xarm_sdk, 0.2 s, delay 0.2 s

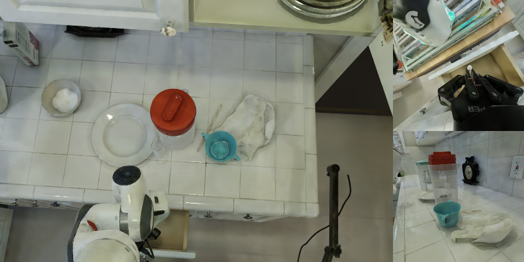R 223 38 179, -42 -3 -91, 46 85 -25, 11. Camera 229 -123 1378, 27 0 -96, 2 -100 0
arm.set_servo_cartesian([223.2, 38.1, 178.9, -164.8, -20.2, 146.3])
arm.set_gripper_position(109)

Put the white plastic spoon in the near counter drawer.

arm.set_servo_cartesian([230.8, 40.5, 113.2, -173.7, -10.8, 150.7])
arm.set_gripper_position(3)
